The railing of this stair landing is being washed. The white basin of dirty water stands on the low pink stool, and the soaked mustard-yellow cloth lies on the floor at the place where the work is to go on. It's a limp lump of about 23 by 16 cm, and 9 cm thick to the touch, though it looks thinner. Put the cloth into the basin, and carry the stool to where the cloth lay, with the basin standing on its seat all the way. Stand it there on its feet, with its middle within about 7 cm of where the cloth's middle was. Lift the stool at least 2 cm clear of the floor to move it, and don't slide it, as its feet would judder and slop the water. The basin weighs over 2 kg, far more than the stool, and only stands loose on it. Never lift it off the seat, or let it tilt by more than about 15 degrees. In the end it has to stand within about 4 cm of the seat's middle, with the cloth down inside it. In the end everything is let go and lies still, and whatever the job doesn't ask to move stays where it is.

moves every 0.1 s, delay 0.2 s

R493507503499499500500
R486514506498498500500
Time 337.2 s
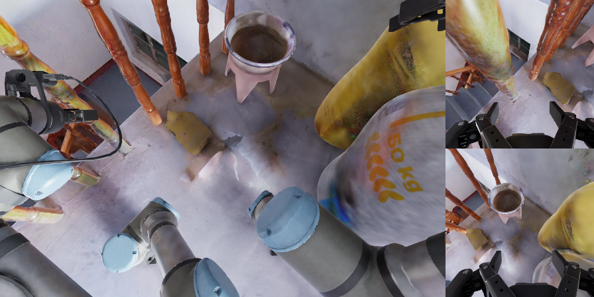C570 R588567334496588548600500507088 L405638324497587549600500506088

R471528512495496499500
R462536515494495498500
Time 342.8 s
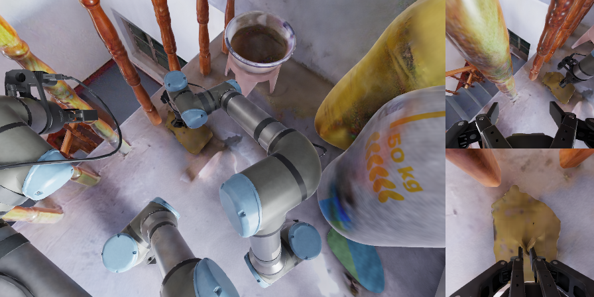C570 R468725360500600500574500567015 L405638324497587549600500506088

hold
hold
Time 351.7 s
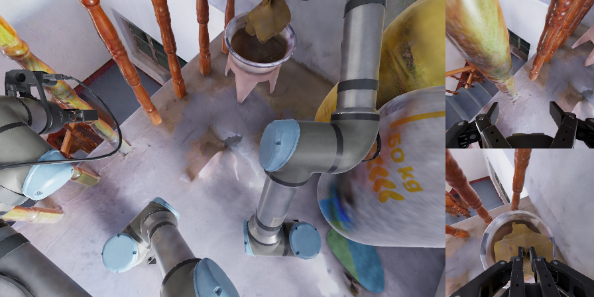C570 R547626434493591542589487543015 L405638324497587549600500506088

R500504500
R500498500
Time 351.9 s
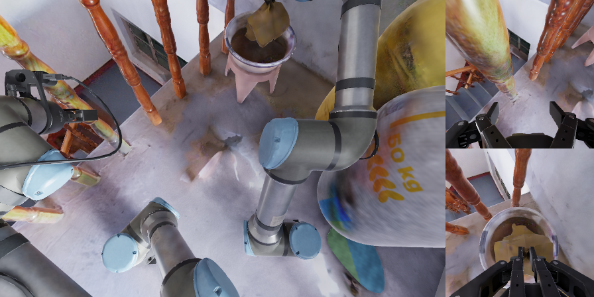C570 R547629434493592539589488543015 L405638324497587549600500506088

R500498500
R500498500
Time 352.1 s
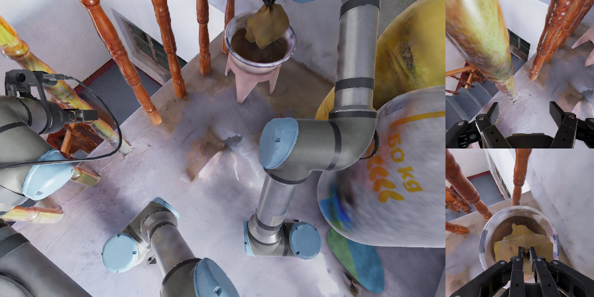C570 R547629434493592540589488543015 L405638324497587549600500506088

R500496500
R500497500
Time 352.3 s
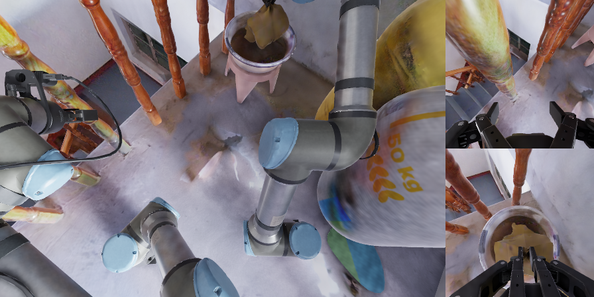C570 R547629434493592540589488543015 L405638324497587549600500506088

R500498499
hold
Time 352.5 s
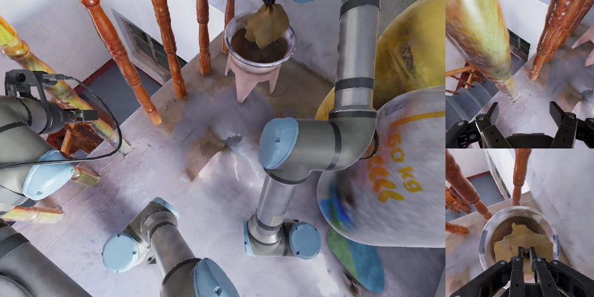C570 R547628434493591540589488543015 L405638324497587549600500506088

hold
hold
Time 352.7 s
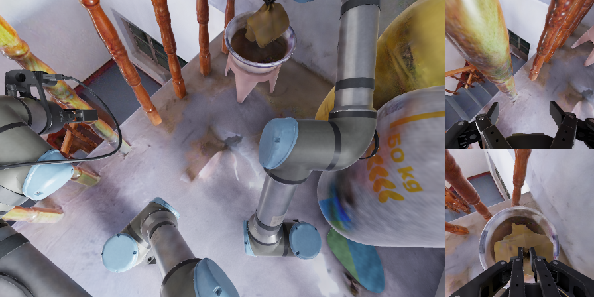C570 R547629434493591540589488543015 L405638324497587549600500506088

hold
hold
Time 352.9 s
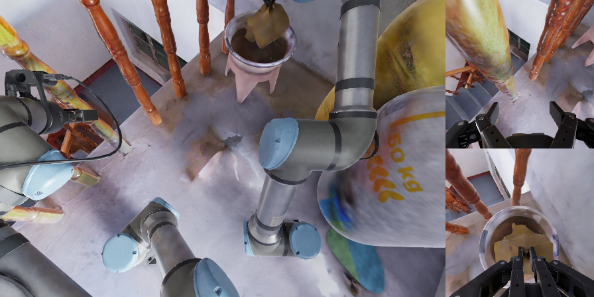C570 R547629434493591540589488543015 L405638324497587549600500506088

R501510502499500499490
R502521503497500499490
R503534504494500498490
R503541504492500498490
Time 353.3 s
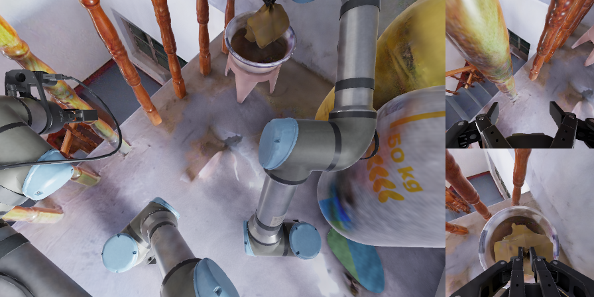C570 R547631434494592539589487543015 L405638324497587549600500506088

R502543503492500498490
R501541502492500499490
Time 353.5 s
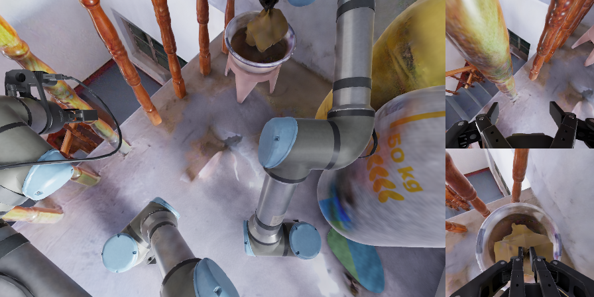C570 R548638435495594535589488543015 L405638324497587549600500506088

R500535502493500499490
R500530501493500499490
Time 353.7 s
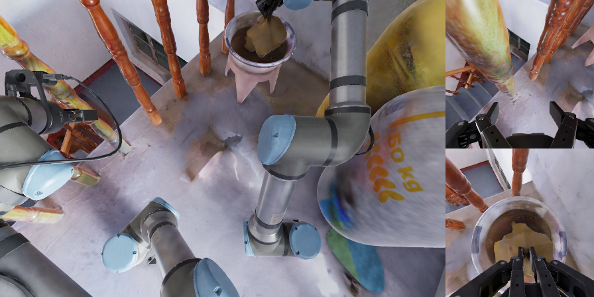C570 R548645436496595531589490544015 L405638324497587549600500506088

R500521501495500499490
R500516500497500499490
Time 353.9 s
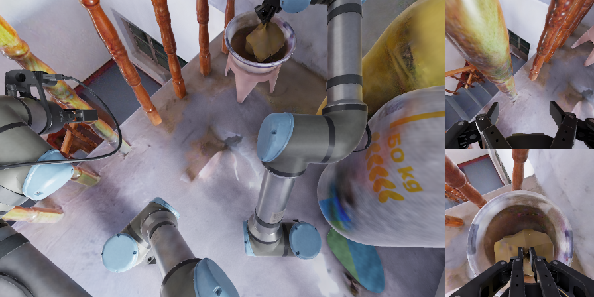C570 R548650436496596527589491544015 L405638324497587549600500506088

R500508500499500500540
R500505500499500500540
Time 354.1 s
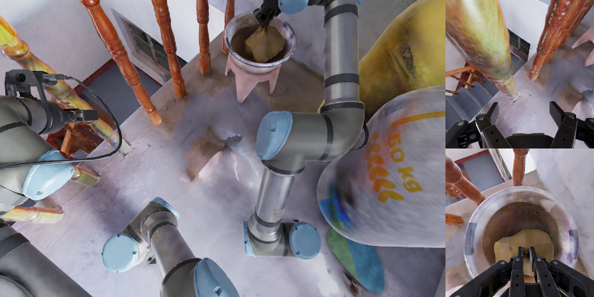C570 R548653436497597524589492545015 L405638324497587549600500506088

R500500500499500500540
R500501500500500500534
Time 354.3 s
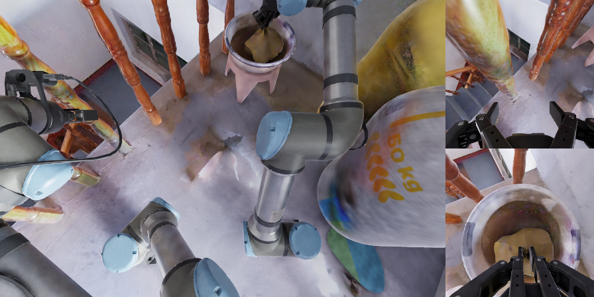C570 R548654436497597524589492545028 L405638324497587549600500506088

R500503500500500500520
R500503500500500500507
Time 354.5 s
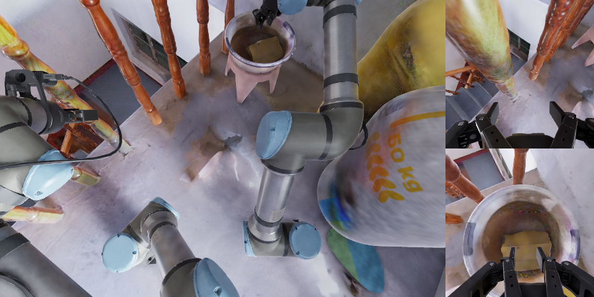C570 R548653436497597524589492545054 L405638324497587549600500506088

hold
hold
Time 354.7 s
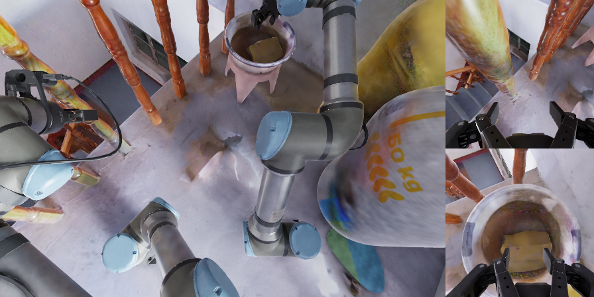C570 R548654436497597524589492545062 L405638324497587549600500506088

hold
hold
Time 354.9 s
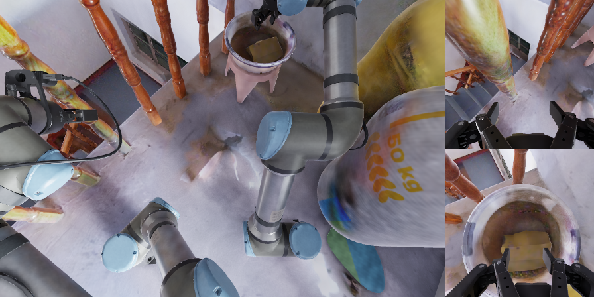C570 R548654436497597524589492545062 L405638324497587549600500506088

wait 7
R500498493499496500500 L508505499499499500474
R501496486498491501500 L516510499497498500474
R502492472497483501500 L534521497494497499475
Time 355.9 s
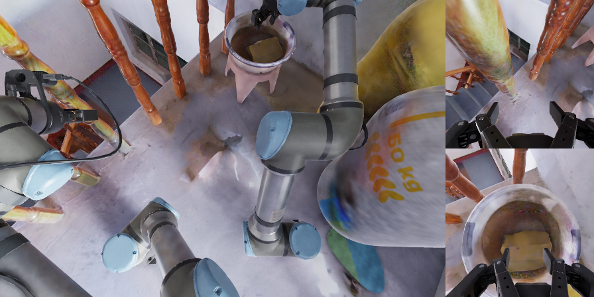C570 R548654436497597524589492545062 L405638324497587549600500507087

R504488463496477501500 L544528497493496499490
R505487452496470500500 L556536497491494498500
